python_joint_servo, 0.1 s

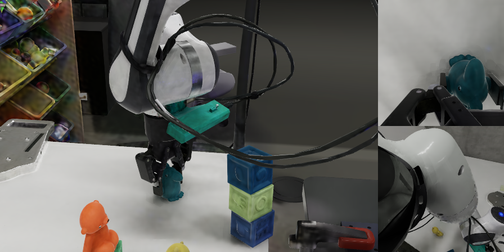R joints -29 53 -11 -106 18 157 -18, 451 -395 22, -3 -1 -100, 55 84 -3, 55. Camera 295 493 569, 12 -90 -42, -99 -13 0
arm.servo_j([-0.501, 0.924, -0.186, -1.857, 0.320, 2.737, -0.319])
arm.gripper.move(0.055)

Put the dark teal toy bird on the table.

arm.servo_j([-0.521, 0.927, -0.164, -1.853, 0.341, 2.753, -0.345])
arm.gripper.move(0.088)
